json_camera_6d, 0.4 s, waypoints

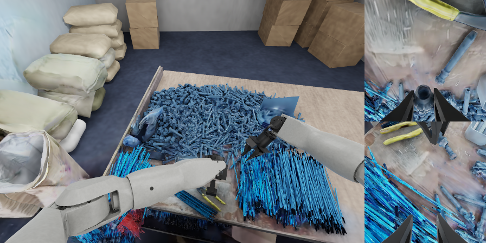R 302 167 850, -55 73 40, -46 -67 58, 27. L 156 246 857, 16 40 90, -96 -14 23, 22. Base. Camera 873, 0 -66 -75
{"right": {"position": [0.302, 0.167, 0.850], "rotation": [-0.697, -0.132, -0.704, -0.464, -0.665, 0.585], "gripper": 0.027}, "left": {"position": [0.156, 0.246, 0.857], "rotation": [-0.218, 0.906, -0.364, -0.963, -0.138, 0.233], "gripper": 0.022}, "base": [0.000, 0.000, 0.000]}

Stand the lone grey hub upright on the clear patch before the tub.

{"right": {"position": [0.302, 0.167, 0.850], "rotation": [-0.699, -0.132, -0.703, -0.463, -0.665, 0.586], "gripper": 0.028}, "left": {"position": [0.136, 0.238, 0.851], "rotation": [-0.020, 0.854, -0.521, -0.971, 0.108, 0.214], "gripper": 0.000}, "base": [0.000, 0.000, 0.001]}
